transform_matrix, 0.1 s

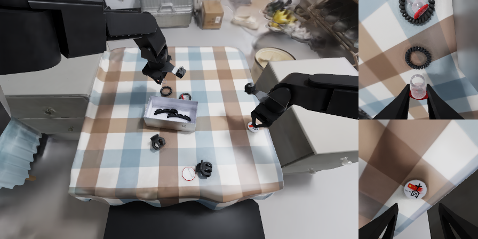R 497 -263 54, -1 0 -100, 66 -75 -1, 59. L 662 103 76, 12 -2 -99, -90 41 -12, 24. Base. Camera 216 24 545, 49 0 -87, 1 -100 0
right matrix: 0.753 0.657 -0.010 0.497 0.658 -0.753 0.005 -0.263 -0.005 -0.010 -1.000 0.054; gripper: 0.059
left matrix: -0.414 -0.902 0.125 0.662 -0.910 0.415 -0.022 0.103 -0.032 -0.123 -0.992 0.076; gripper: 0.024
base: 0.000 0.000 0.000

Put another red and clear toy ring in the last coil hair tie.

right matrix: 0.754 0.657 -0.011 0.497 0.657 -0.754 0.005 -0.263 -0.005 -0.012 -1.000 0.054; gripper: 0.061
left matrix: -0.411 -0.903 0.125 0.662 -0.911 0.412 -0.023 0.104 -0.031 -0.124 -0.992 0.070; gripper: 0.010
